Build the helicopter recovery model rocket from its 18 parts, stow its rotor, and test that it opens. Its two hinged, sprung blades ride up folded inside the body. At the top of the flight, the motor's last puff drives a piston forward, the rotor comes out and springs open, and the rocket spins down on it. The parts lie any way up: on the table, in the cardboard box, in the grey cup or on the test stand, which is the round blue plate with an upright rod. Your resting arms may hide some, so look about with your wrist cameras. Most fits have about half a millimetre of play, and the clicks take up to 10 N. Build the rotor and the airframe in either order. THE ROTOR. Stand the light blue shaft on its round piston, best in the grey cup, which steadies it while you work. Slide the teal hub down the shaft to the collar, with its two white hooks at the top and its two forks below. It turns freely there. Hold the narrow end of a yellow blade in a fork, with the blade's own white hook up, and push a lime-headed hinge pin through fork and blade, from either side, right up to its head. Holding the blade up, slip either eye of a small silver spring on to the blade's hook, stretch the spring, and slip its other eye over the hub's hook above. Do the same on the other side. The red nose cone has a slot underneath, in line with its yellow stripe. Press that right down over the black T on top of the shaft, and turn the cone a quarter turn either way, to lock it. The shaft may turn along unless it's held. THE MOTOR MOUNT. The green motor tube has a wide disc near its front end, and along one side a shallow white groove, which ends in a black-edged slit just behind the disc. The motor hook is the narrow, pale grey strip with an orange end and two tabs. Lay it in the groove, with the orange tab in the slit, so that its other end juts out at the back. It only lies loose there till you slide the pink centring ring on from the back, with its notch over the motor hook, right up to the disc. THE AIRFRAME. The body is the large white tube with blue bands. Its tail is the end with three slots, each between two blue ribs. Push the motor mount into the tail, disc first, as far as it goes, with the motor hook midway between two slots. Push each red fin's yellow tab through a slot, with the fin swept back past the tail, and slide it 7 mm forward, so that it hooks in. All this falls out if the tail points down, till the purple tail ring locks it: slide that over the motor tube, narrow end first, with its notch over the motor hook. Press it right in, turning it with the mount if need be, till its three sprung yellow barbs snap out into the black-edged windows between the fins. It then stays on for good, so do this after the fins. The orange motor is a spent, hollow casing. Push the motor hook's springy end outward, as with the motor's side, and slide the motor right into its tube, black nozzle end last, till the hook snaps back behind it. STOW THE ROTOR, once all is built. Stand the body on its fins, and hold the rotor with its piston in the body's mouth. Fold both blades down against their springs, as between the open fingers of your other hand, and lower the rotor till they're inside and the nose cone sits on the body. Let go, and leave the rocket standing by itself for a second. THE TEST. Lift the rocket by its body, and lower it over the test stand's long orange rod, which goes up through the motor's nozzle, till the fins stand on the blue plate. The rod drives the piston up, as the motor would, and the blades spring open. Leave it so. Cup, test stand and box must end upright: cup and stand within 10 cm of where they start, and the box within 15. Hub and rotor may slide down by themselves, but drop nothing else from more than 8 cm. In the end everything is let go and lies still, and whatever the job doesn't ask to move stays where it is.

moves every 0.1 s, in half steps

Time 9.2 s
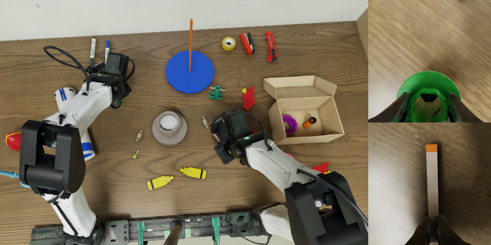C570 R532704304487596525583497556006 L434689350469586540578499562030

R500500500500500500495 L502502496498500500471
L502502496
L502504496
L502504496
L502504496
L502502496
L502502496
L502502498
L502502498
R495470512506500502495 L503456510508500496490
R491442526512500503495 L505412524518498495490
R480418539514492501495 L511412517523496485490
R465398560518484499494 L517412513529492477490
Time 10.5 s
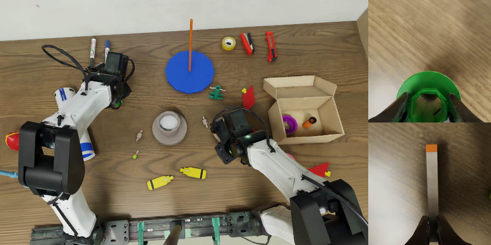C570 R531699304487596524582497558007 L435688348472588539578497562030

R461400562518480499494 L516416509531488474490
R459402554516474495494 L516424503532488470490
R455404548514472493494 L518430503530488467490
R458412546512474493494 L516430505528490469490
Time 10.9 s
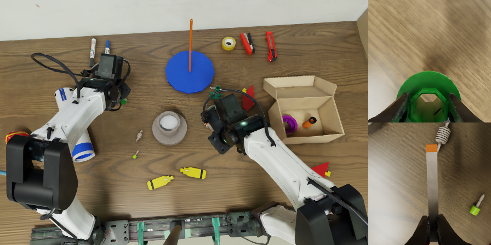C570 R525686309487596526574492566007 L439683346483588545574481564030

R460414542512474493494 L518426507530490469490
R464416534510476493494 L518424507530490467490
R460410532512474493494 L518424503530490467490
R460404528514474493494 L520424503530492465490
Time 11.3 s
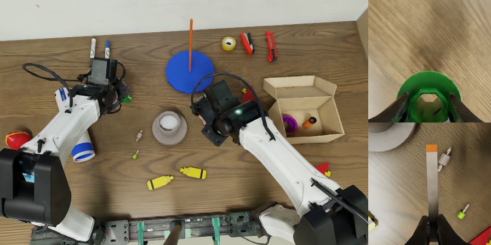C570 R519674312488596527566488574007 L442680344495586552567465565030

R461404522514472493494 L522424501528492465490
R463404518514474493494 L522424499526492465490
R461404512514470491494 L522422497526494465490
R460406506514468491494 L522420493528494463490
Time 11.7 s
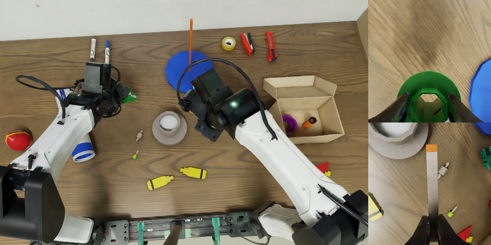C570 R513660312488595529554482582007 L445675342507582557559450564030

R462412504514470491494 L522420493526494465490
R454432504516464491494 L527418487526496459490
R446448501517460489494 L531414484528498455490
R436472497517454485494 L535414478527500451490
